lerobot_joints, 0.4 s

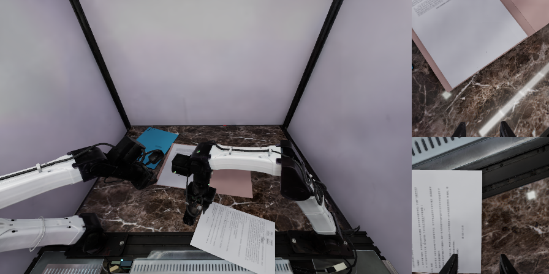R joints 74 130 116 -76 -17 -89, 92 32 97, -30 8 -95, 34 94 -2, 39. L joints -44 58 47 -47 -1 -1, 189 223 152, 36 -33 -87, -67 -74 0, 30. Camera -165 3 675, 76 0 -65, 0 -100 -1
{"right_j1.pos": 74.3, "right_j2.pos": 130.0, "right_j3.pos": 115.8, "right_j4.pos": -76.4, "right_j5.pos": -16.9, "right_j6.pos": -88.7, "right_grip.pos": 41, "left_j1.pos": -44.0, "left_j2.pos": 58.3, "left_j3.pos": 46.7, "left_j4.pos": -47.0, "left_j5.pos": -1.5, "left_j6.pos": -1.2, "left_grip.pos": 31}

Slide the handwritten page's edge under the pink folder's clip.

{"right_j1.pos": 74.2, "right_j2.pos": 130.2, "right_j3.pos": 107.9, "right_j4.pos": -68.1, "right_j5.pos": -16.9, "right_j6.pos": -88.7, "right_grip.pos": 40, "left_j1.pos": -44.0, "left_j2.pos": 58.3, "left_j3.pos": 46.7, "left_j4.pos": -47.0, "left_j5.pos": -1.5, "left_j6.pos": -1.2, "left_grip.pos": 32}
